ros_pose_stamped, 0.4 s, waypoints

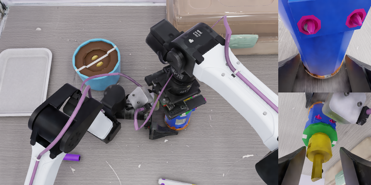R 314 -66 165, -3 14 -99, 87 49 4, 67. L 310 -59 21, -5 -100 -3, -100 5 0, 89. Camera 0 8 856, 42 4 -90, 2 -100 -4
right_pose: {position: {x: 0.3143, y: -0.0660, z: 0.1655}, orientation: {x: -0.500, y: -0.863, z: -0.054, w: 0.050}}
right_gripper: {position: 0.0675}
left_pose: {position: {x: 0.3098, y: -0.0588, z: 0.0212}, orientation: {x: 0.494, y: -0.520, z: 0.481, w: 0.505}}
left_gripper: {position: 0.0893}

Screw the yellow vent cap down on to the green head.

right_pose: {position: {x: 0.3084, y: -0.0654, z: 0.1643}, orientation: {x: -0.355, y: -0.934, z: -0.019, w: 0.039}}
right_gripper: {position: 0.0685}
left_pose: {position: {x: 0.3101, y: -0.0593, z: 0.0205}, orientation: {x: 0.495, y: -0.519, z: 0.480, w: 0.505}}
left_gripper: {position: 0.0643}
